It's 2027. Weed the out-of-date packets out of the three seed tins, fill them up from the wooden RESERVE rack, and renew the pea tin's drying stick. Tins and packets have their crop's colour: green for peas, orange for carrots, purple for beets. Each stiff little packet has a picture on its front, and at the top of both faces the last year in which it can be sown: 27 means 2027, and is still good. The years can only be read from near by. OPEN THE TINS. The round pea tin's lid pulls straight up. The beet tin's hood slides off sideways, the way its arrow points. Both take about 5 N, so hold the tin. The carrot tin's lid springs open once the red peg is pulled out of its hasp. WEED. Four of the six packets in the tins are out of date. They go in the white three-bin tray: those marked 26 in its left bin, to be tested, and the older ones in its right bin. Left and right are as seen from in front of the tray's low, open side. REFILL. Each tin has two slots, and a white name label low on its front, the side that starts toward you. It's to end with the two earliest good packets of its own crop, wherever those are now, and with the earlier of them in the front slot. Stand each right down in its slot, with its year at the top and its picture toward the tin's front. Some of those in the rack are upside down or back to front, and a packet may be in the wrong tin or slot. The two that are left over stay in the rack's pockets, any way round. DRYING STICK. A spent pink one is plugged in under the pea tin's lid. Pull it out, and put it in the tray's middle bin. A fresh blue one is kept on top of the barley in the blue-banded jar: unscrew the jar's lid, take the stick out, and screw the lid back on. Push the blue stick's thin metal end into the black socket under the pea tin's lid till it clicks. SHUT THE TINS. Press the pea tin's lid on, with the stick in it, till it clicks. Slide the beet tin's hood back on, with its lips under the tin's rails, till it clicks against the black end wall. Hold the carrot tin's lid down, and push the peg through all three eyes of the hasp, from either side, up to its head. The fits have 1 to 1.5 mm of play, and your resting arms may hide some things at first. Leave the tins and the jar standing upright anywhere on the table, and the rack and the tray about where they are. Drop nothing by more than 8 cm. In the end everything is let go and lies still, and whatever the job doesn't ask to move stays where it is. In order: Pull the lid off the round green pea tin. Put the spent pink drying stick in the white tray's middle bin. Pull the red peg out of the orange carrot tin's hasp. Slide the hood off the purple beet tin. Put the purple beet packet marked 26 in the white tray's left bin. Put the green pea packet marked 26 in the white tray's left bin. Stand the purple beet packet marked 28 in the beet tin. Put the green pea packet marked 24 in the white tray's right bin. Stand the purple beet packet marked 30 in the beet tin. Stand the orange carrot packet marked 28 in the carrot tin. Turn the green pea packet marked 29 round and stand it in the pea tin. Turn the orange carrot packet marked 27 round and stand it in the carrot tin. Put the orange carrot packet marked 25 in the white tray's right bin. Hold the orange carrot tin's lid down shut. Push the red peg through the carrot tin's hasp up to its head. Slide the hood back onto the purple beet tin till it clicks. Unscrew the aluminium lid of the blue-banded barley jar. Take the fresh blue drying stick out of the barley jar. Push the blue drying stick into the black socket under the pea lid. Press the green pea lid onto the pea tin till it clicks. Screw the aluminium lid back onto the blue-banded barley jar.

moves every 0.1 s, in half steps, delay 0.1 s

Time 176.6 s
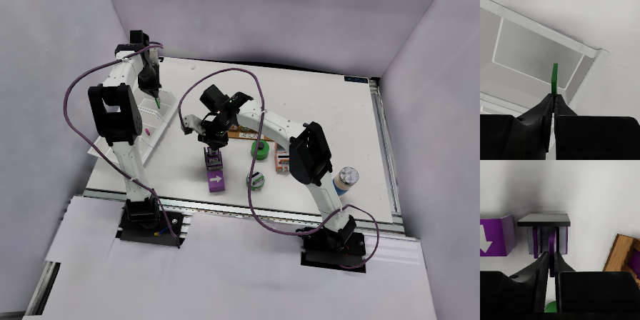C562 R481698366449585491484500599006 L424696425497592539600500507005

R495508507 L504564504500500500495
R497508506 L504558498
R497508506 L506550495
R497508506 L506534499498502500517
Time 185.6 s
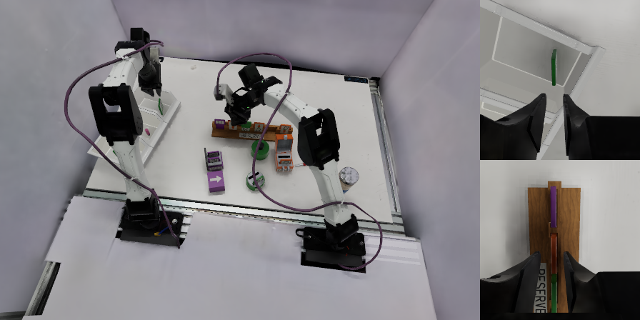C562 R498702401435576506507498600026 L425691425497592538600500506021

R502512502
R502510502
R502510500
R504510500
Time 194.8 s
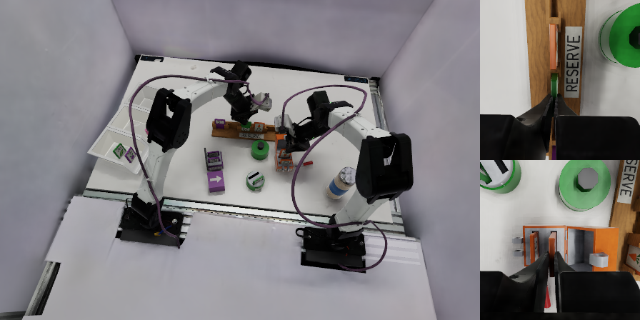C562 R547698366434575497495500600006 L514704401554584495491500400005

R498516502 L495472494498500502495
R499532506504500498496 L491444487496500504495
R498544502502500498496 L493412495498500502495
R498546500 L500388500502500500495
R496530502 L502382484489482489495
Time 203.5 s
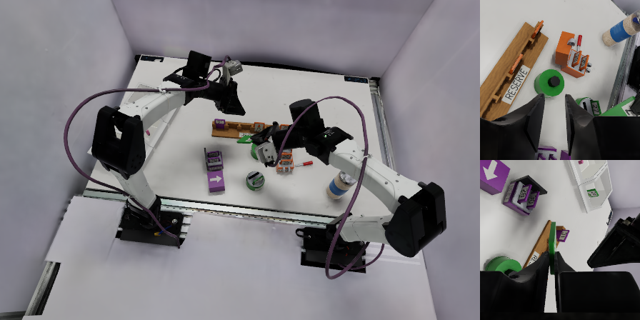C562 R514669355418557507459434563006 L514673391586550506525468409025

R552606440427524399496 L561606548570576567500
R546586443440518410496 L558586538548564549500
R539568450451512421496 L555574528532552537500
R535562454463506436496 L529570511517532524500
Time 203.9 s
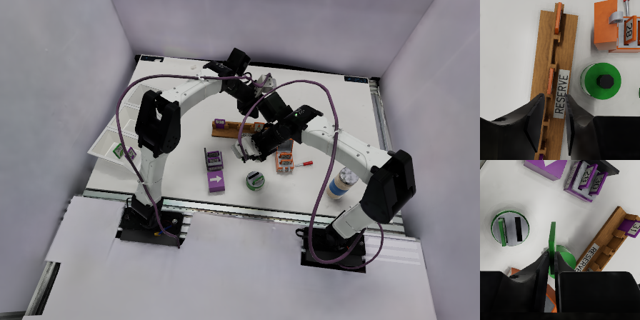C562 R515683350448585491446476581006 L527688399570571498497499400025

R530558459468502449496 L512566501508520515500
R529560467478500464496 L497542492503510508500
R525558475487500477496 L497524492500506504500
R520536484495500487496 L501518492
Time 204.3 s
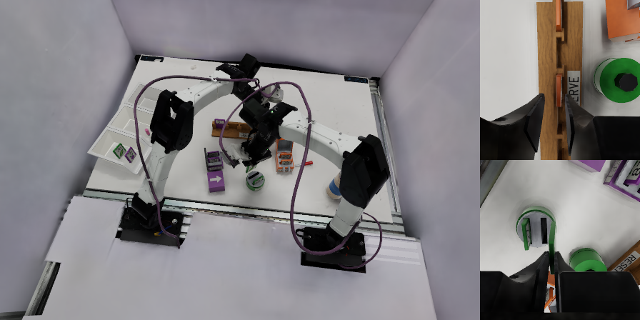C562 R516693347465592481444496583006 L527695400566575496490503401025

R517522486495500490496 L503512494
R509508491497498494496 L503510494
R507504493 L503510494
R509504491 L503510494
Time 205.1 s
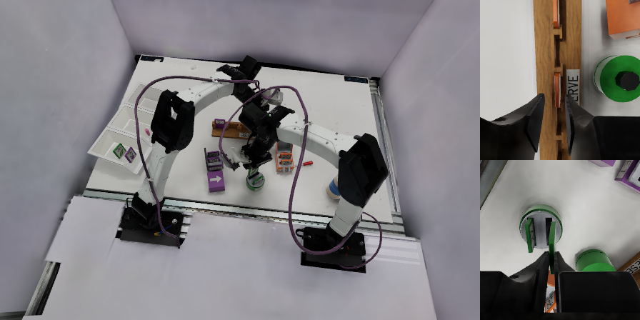C562 R517695346467592481445498583006 L527697400565576495489503401025

R507504491
R507502493
R506500495 L502496500
L502496500
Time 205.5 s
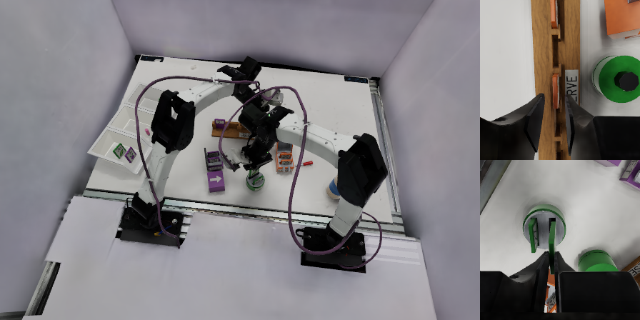C562 R518695345469593479444500583006 L528697400565576494489502401025

L502496500
hold
hold
hold
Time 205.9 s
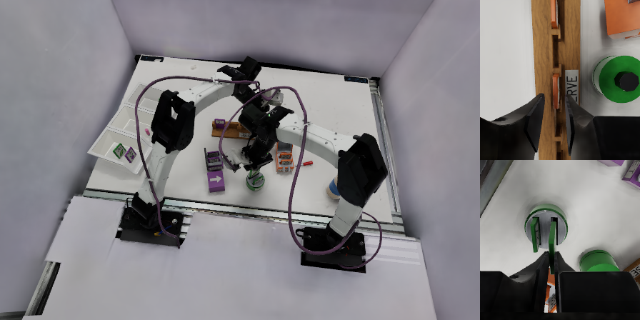C562 R518695345469593479444500583006 L528697400565576495489502401025

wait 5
R498504502 L500514504
R496510504 L501532508502500498500
R496516502 L499542506
R496518502 L496552500498498500500
R494516505 L496536502
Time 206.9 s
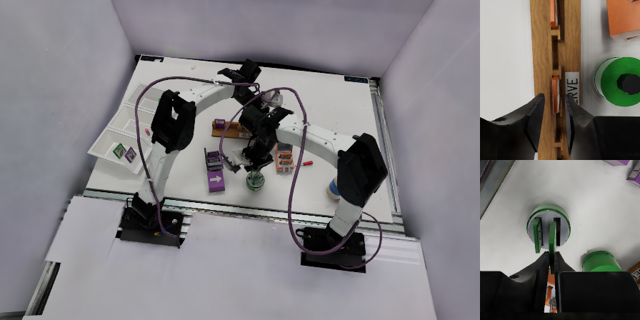C562 R519697344470593478444502583006 L528701399565576494488502401025

R491510507 L500520504
R491508507 L500512504
R491506509 L498510502
R491506509 L496512500
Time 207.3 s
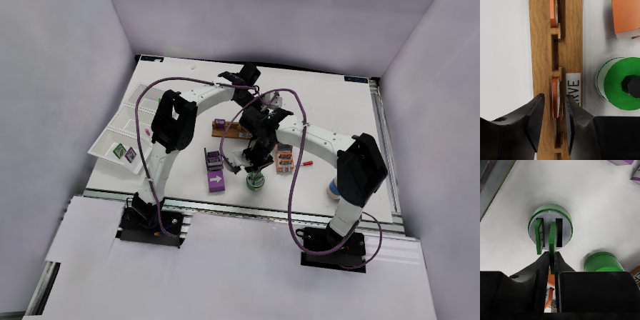C562 R519697344470593478444502583006 L528702400566575495488504401025

R491506509 L496512498
R491506507 L496512496
R491506509 L496510498
R491506507 L498506500
R491506507
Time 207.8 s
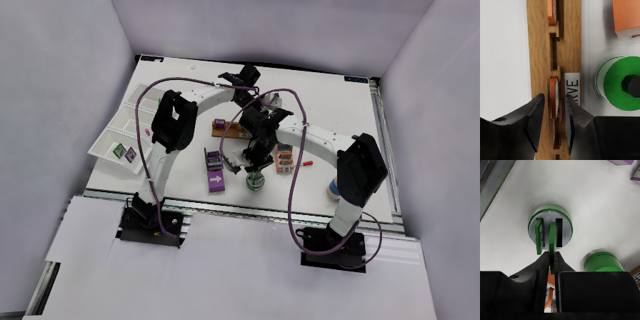C562 R519697344470593478444502583006 L528704399566575494488502401025

R491506507
R491506507 L500496502
R491506509 L500496502
R491506507 L500496502
R491506507 L500496502
R491506507 L500496502
R491506509 L500496502
R491506507 L500496502
R491506507 L500496502
R491506507 L500496502
R491506507 L500496502
R491506507 L500496502
R491506507 L500496502
R491506507 L500496502
R491506507 L500496502
R491506507 L500496502502500500474
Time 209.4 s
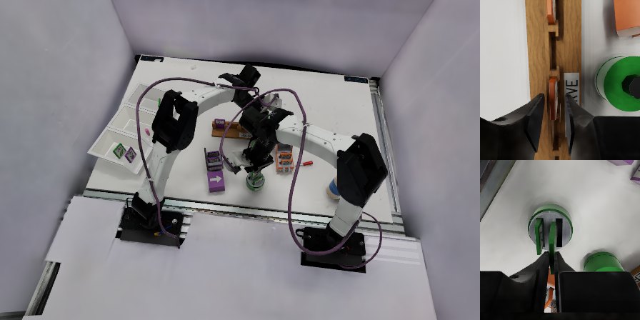C562 R519697344470593478444502583005 L528704399565575494489502401025

R491506507 L500496502502500500474
R491506507 L500496502502500500484
R491506507 L500496500500502500495
R496490502 L495474494498502502495
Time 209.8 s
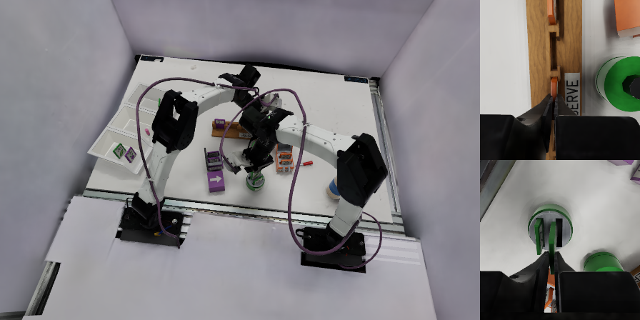C562 R519697344470593478444502583005 L528704399565575494489502401005

R504474496500500500496 L491450487494502505495
R502460498502500502496 L491424489
R500444500 L491412487
R493450509505502508496 L493416493500502500495
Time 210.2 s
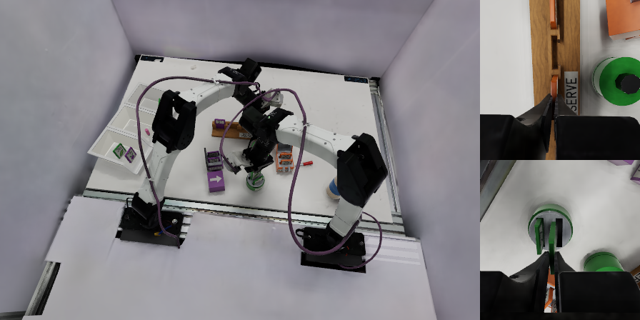C562 R520697344471593477444503583006 L528695400565575494489501401005

R486460516505502511496 L495426494502502500495
R491490509503502510496 L493458491
R492506505503502508496 L493478491
R492506503501500508496 L493496489
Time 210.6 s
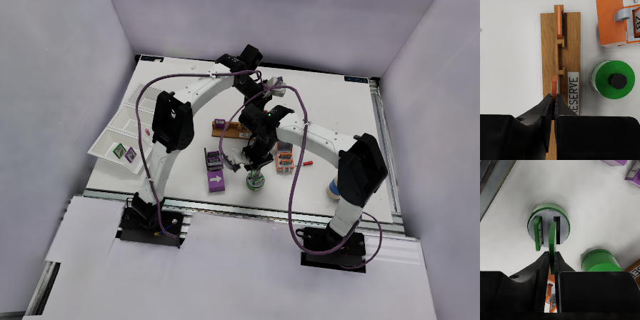C562 R519696345469593478444501583006 L529686400566575495489503401005

R494498503501500506496 L493500491
R493488507503502508496 L495498494
R490486505503500508496 L498498496
R490486505503500508496 L498496498
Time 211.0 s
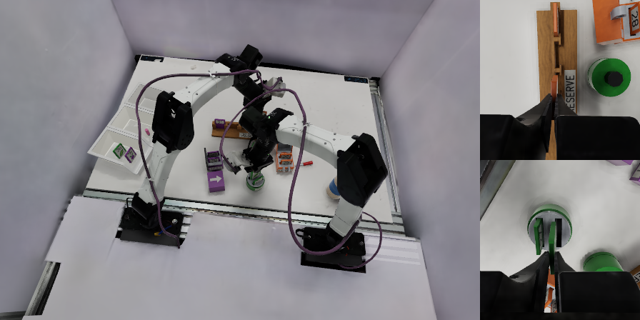C562 R519697344470593478444502583006 L528686399565575494489501401005

R491486507503500508496 L500496498
R491486507503500508496 L500496500
R490486505503500508496 L500496502
R492488503
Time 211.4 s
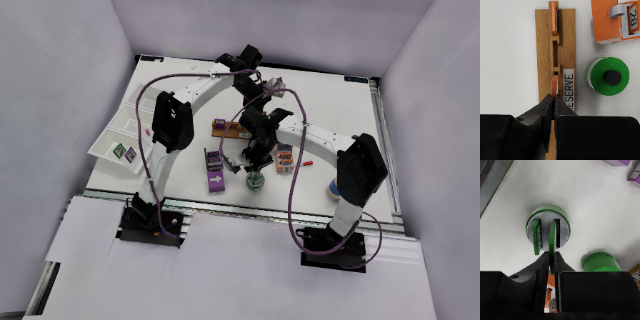C562 R518697345469593479443500582006 L528686399565576493488501401005

R498488498
R500490498
R502492498
R504498498
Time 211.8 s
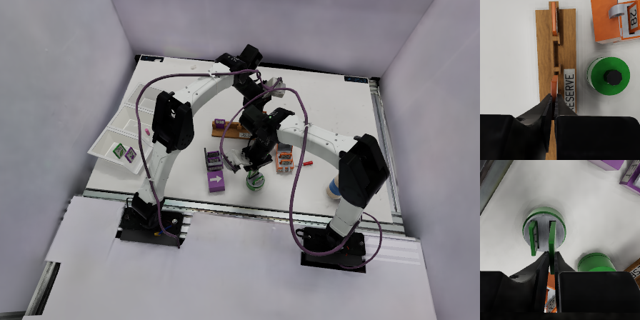C562 R517696345466592479443498582006 L528686399565576493488502401005

hold
R504500500
hold
hold
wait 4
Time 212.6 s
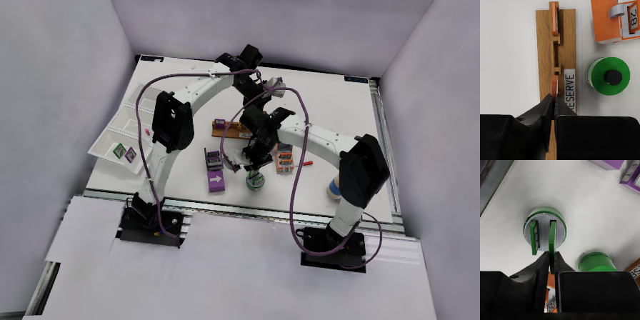C562 R518696345467592479444498583006 L528686399565576494488502401005

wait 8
R498506502
R498512504
R500516504
R502522504
R502522502
R500522502
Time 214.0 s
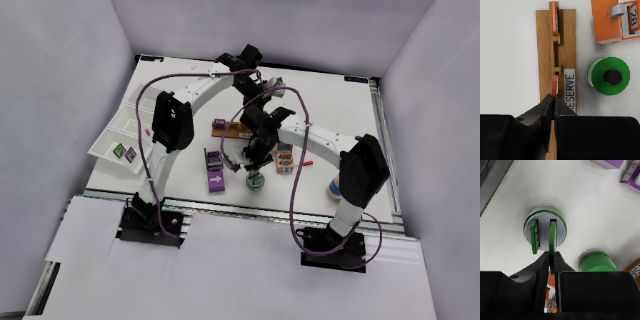C562 R518696345466592479444498583006 L528686399565576494488502401005

R502522500
R502520498
R502520498
R502520498
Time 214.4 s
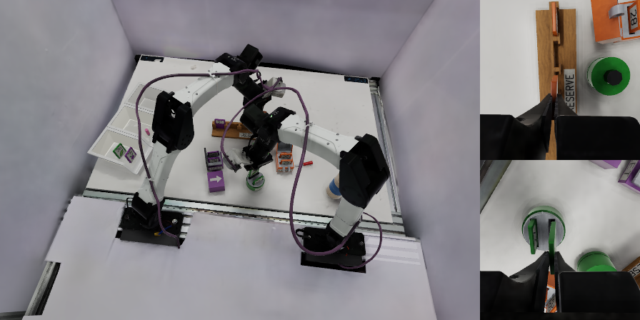C562 R518696345466592480444498583006 L528686399565576494488502401005

R502518498
R500514500
R500510500
R500506500
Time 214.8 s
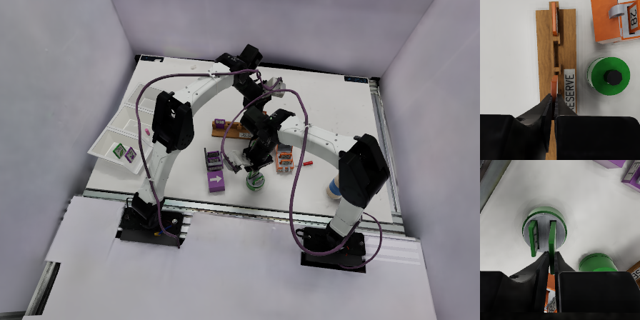C562 R518698345466592479444498583006 L528686399565576494488502401005

R500506500
R500504500
hold
hold
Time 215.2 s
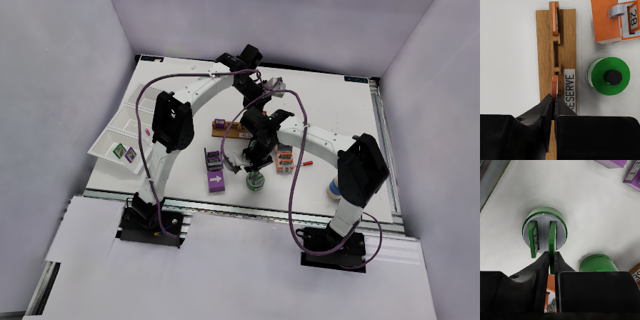C562 R518698345467592479444498583006 L528686399565576494488502401005

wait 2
R498516502 L530476495476474479495
R494530505502500502496 L559454490451448459495
R496544502502500500496 L582434491429432439495
R500548498500500498496 L592420492418424430495
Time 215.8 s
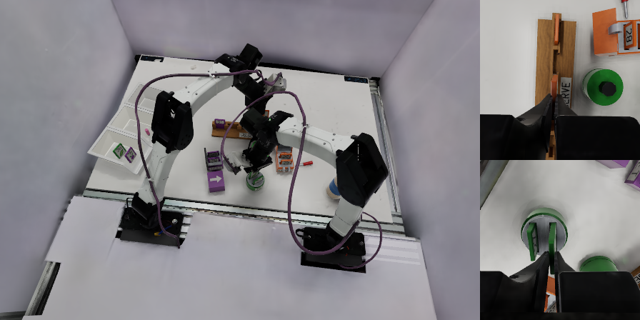C562 R518702345467592479444499583006 L532684398574568495505487401005

R498530500 L592408496422434426495
R498514502 L590406498428442425495
R498502502502500500514 L584408499432454427495
R500500500502500500513 L578410498434462427495
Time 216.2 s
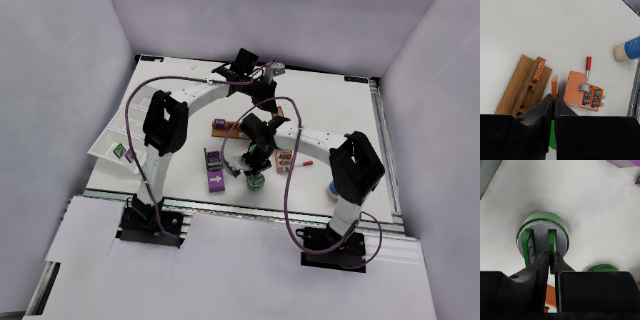C562 R518706345467592478444499583006 L543677398590543502526448419005

R500500500502500500511 L574408496436468426495
L570408492436472426495
R502466500 L567408489433480423495
R504434498 L569414485429486421495
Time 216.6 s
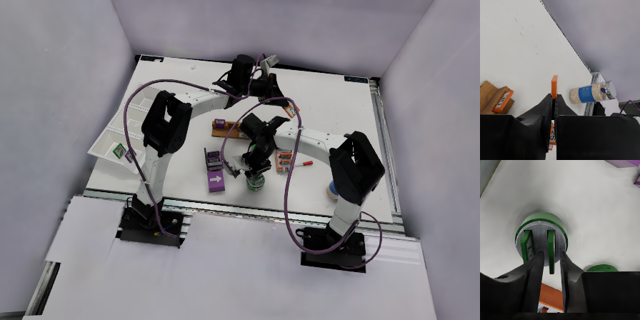C562 R518706345467592479444499583017 L551666399598515509517419444005

R519416506500524500500 L571444490431488423495
R530404517500550504500 L570478498432488427495
R555406528496586517500 L562504495447492441495
R571410543493614527500 L553506492465496452495
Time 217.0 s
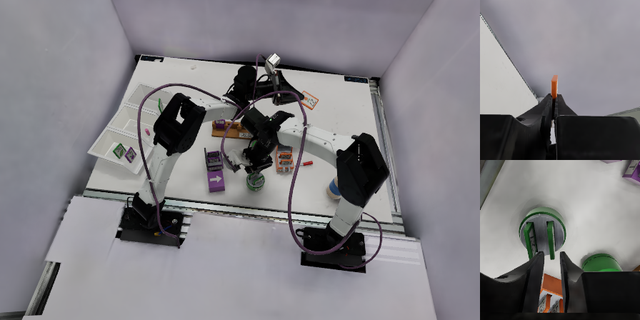C562 R520696347462591484456498590017 L562662397599487512491405471005

R582420547488624540505 L532488497484496464495
R576426548485622552505 L516468502497494472495
R566424551483614562500 L505468506502492480495
R562420554483608570500 L503480506500492486495
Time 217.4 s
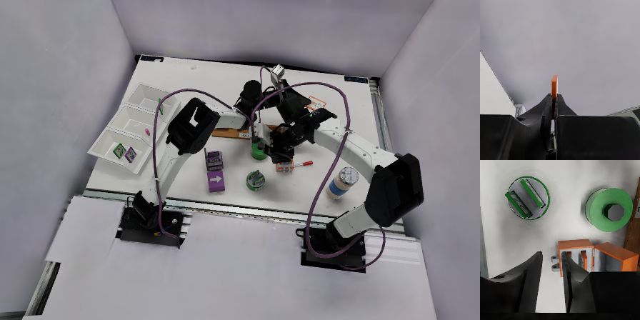C562 R535688354448585506510499600022 L566662395597479511482404479005

R556412554481598581500 L505492506499492490495
R552408553478588591500 L505496506499492490495
R556404554476584597500 L505500506499492492495
R561402558477580599500 L504506504500494496495
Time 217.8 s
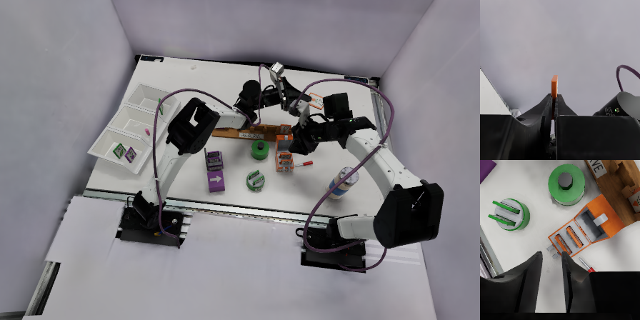C562 R551679363432564536562524575022 L565659396595474514477405477005

R567400557475574603500 L506512501
R573396559475566607500 L506512499
R579398560479558605500 L502508500
R581400560485552600500 L500506498
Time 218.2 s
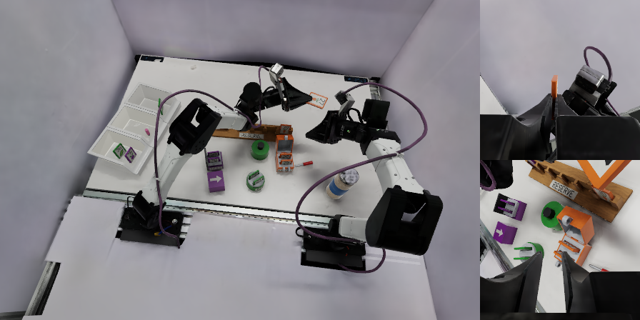C562 R566671372430537561567564538022 L566660396595473516477405477005

R570412553490540590500
R561420546495530581500
R552424537502522570500
R550428533505518562500
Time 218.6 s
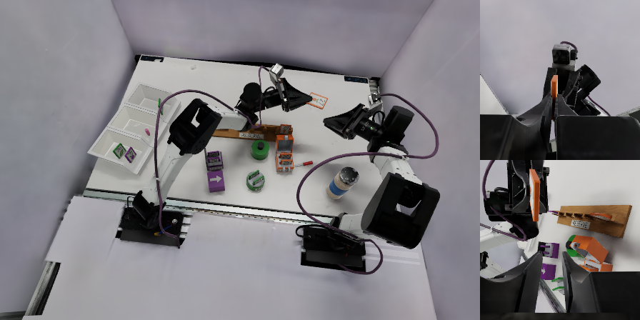C562 R578665379435515575541589517022 L566660396595473516477405477005

R542444532513514545500
R536460532517512530500
R503470530518506516500
R477474529517502508500
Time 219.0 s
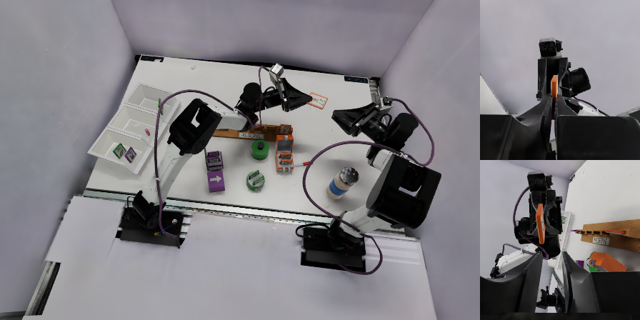C562 R584663384439503579523596515022 L566660396595473516477405477005

R472472521514502502500
R480476516512502501500
R497482512508506499500
R505486511506508499500
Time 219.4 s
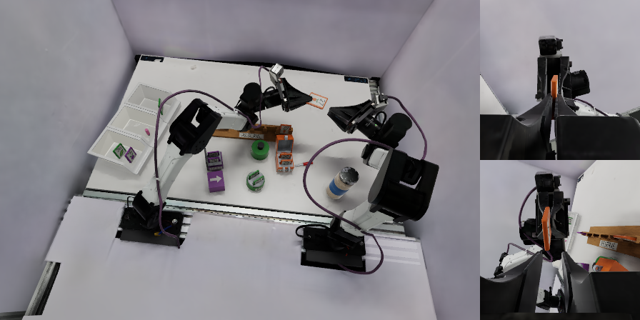C562 R580661385437499577522596519022 L566660396595473516477405477005

R505488511506508499500
R505488511506508499500
R505488510506506499500
R503490506
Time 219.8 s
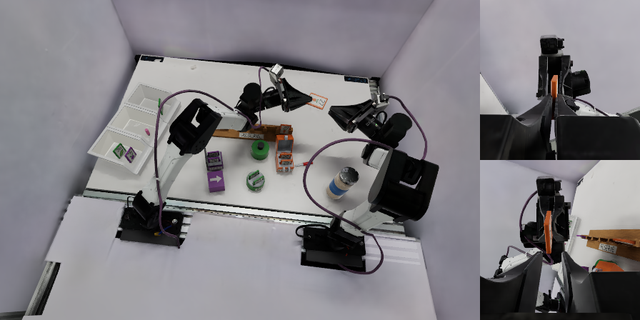C562 R581661386439498579523595520022 L566660396595473516477405478005

R500492502
R498494500
hold
hold
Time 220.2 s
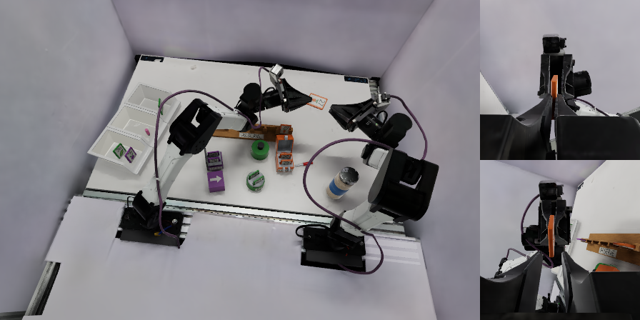C562 R581660387440497580523595521022 L566661396595474516477405478005

hold
L500496500
L500496500
L500496500
L500494500
L500496500
L500496500
L500494500
L500494500
L500496500
L500496500
L500496500
L500496500
R485500514500502500500 L500496500
R471500529500506500500 L500496500
R459502531500504500500 L500496500
R461504528500502500500 L500496500
R484506522 L500496500
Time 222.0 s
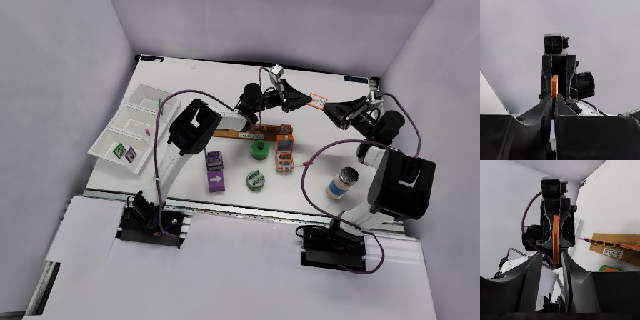C562 R574659389438496578522595522022 L566661396595474516478405478005

R500508518 L500496500
R508510515498506500500 L500496500
R509510513 L500496500
R507510513 L500496500
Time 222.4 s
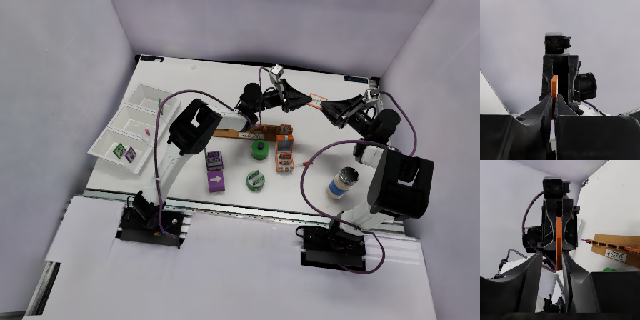C562 R573659389438496578522595522022 L566661396595474516478405478005

R507510511
R505510510
R502508504
R502504502
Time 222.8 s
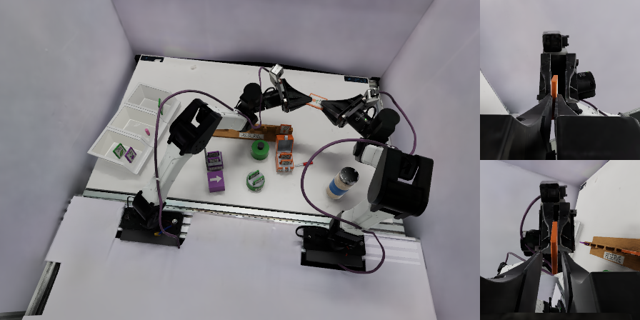C562 R574660391439497580522595521022 L566661396595474516478405478005

hold
hold
hold
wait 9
R498500498500500500479
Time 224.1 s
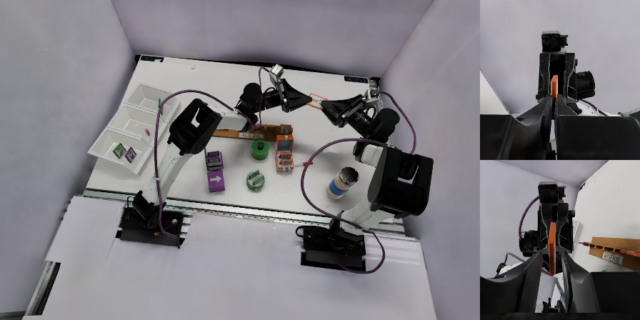C562 R574660391440497580522595521022 L566661396595474516478405478005

R498500498500500500479
R498500498500500500487
hold
L500498500500500500515
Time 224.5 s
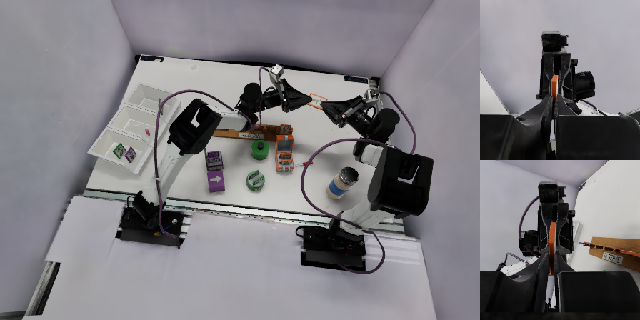C562 R574660391439497580523595521005 L566661396595474516478405478005

L500498500500500500515
L500498500500500498514
hold
L468508501500502500500
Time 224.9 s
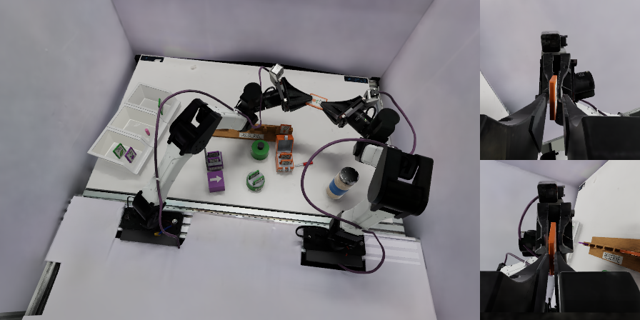C562 R574660391439497580522595521005 L566661396595474516478405478019

L438516505500506502500
L431532497518500518500
L432546503532490533500
L454558483550490555500
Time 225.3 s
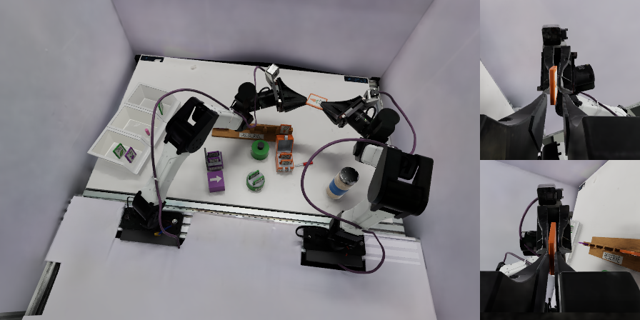C562 R574660391439497580522595521006 L559662397596477515482406472019

L477570458562494572500
L486582447559500582500
L486596443554502587500
L484616441546506592500
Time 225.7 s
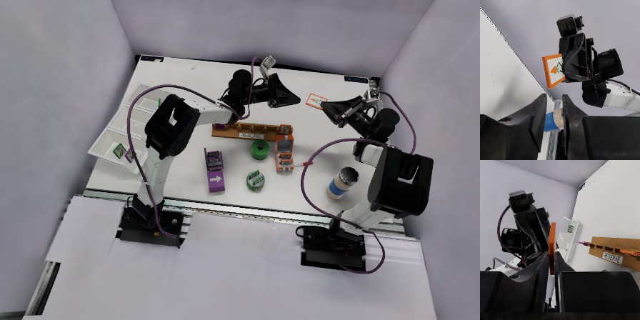C562 R574660391439497580522595521006 L555659391599499514507419442019

L478632446542506594500
L472630449543512596500
L466614449545518596500
L460604444549526599500
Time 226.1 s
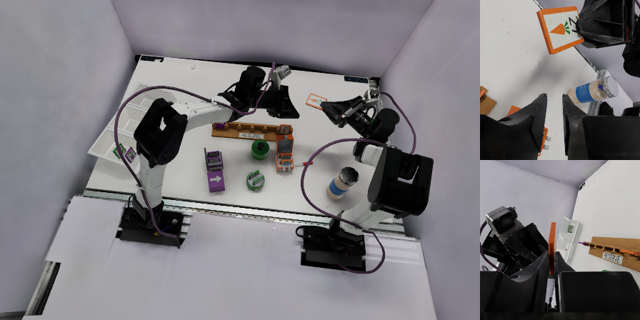C562 R574661391440497580522595520006 L555670383593533513531442424019

L451600439552532605500
L448604431548540605500
L448616427542548608500
L456638426532552605500
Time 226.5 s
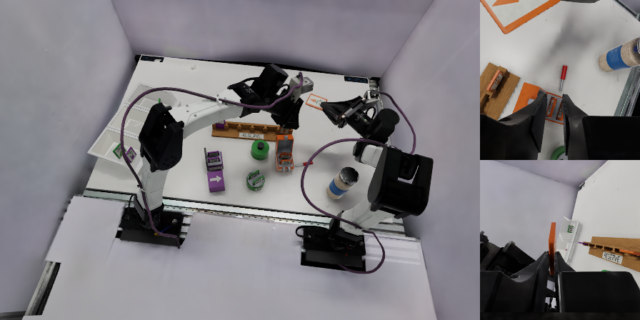C562 R574661391440497580522595520006 L555669373578561513530480407019

L460660426521552604500
L464664429510544591500
L469650435502536578500
L467634457498524557500
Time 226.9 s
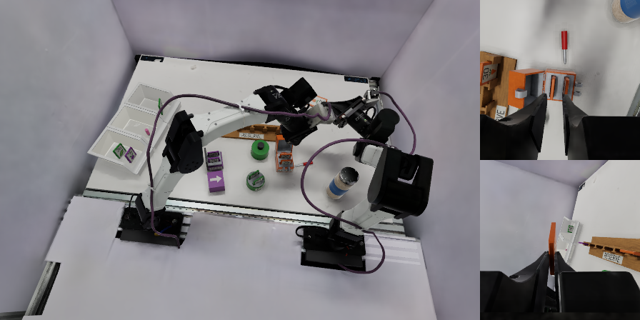C562 R574660391440497580522595521006 L556683363554584505510500400019

L467624477496512541500
L467600490495504529500
L469586495495500525500
L478568498496500519500
